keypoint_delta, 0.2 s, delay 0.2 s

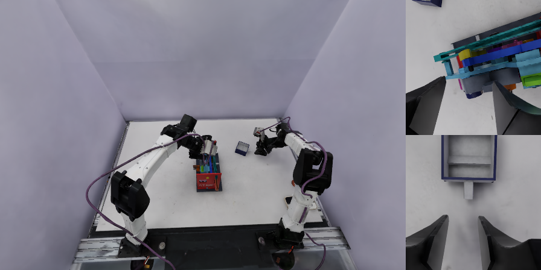R 323 814 522, -64 70 30, 43 1 90, 37. L 10 668 418, 71 70 5, -27 33 -90, 59. Camera 878, 0 79 62, 100 0 0

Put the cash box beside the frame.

R492513508502500508499499499 L500500500499501496501498504
